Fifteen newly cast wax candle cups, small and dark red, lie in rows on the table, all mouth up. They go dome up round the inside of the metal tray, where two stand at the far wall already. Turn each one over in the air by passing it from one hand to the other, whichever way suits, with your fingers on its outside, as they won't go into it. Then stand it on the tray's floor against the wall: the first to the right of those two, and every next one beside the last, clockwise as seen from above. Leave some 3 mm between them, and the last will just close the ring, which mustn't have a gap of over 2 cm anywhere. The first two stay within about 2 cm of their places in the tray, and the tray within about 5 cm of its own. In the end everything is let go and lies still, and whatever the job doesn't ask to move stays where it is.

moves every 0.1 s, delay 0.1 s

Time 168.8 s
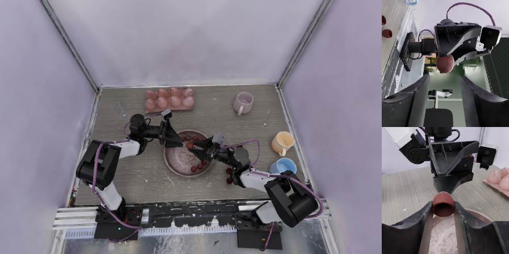C561 R499694339408482534535500594030 L492695344600501491501400501046

R500498502501501500504
R500498502500501500490
R501499502500501500493
R501500502500501500493
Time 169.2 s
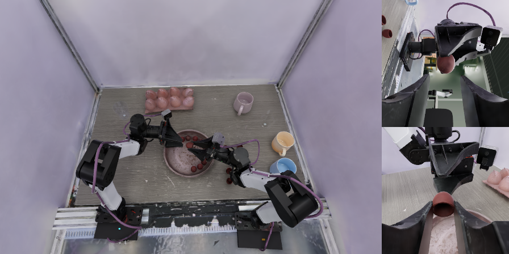C561 R499693339408482534535500594030 L492695344600501491501400501046

R501501501500501500493
hold
L503499498501500501500
L506498497502500503500
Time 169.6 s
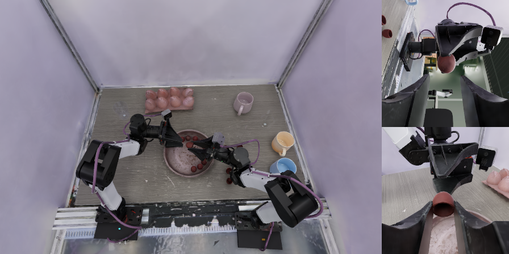C561 R499693339408482535535500594030 L492695344600501491501400502046

L511498494502500503500
L513496492503500501500
L513494491504500500500
L510493493505500499500
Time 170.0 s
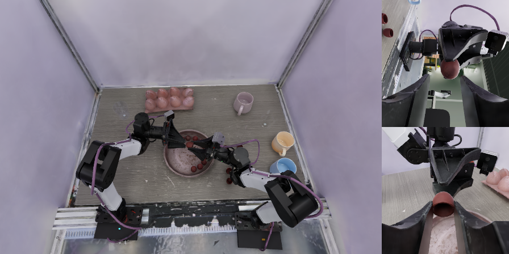C561 R499693340408482535536500593030 L495697343600504491504400505046

L508493495505499499500
L507492495506499499500
L508492495506499499500
L508492494506500498500
